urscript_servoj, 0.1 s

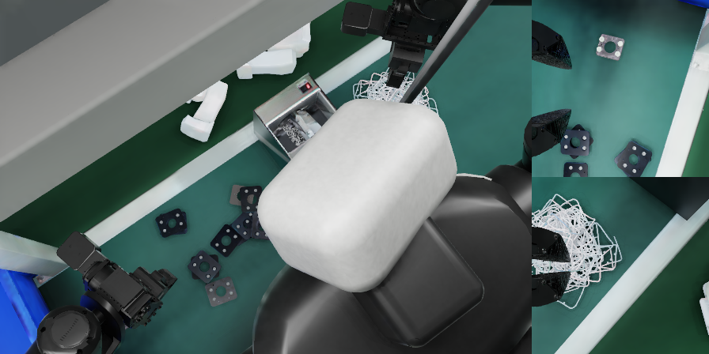R joints -65 -73 85 -114 -77 72 -4, 302 -366 57, -1 -1 -100, 66 -75 0, 11. L joints -75 86 -114 -140 140 9 65, 202 264 87, -1 -1 -100, 27 -96 0, 51. Camera 73 110 1128, 19 -13 -97, -57 -82 0
servoj([-1.1298, -1.2790, 1.4770, -1.9926, -1.3502, 1.2509, -0.0683]) # right
rq_move(225) # right
servoj([-1.3175, 1.4933, -1.9896, -2.4348, 2.4433, 0.1592, 1.1281]) # left
rq_move(114) # left

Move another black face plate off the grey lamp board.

servoj([-1.1760, -1.3182, 1.4465, -2.0469, -1.3807, 1.3031, -0.0535]) # right
rq_move(143) # right
rq_move(113) # left
